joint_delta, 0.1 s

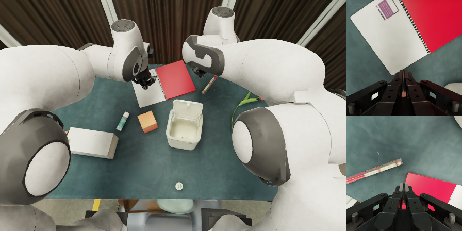R joints 4 31 6 -98 1 130 107, 660 -132 129, -1 6 -100, -59 80 6, 1. L joints 1 19 -12 -117 2 137 -47, 583 127 140, 0 -5 -100, -17 -98 5, 2. Camera 137 -22 863, 39 2 -92, 4 -100 0

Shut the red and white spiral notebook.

R524597484623493466566499 L464590528591515501383498
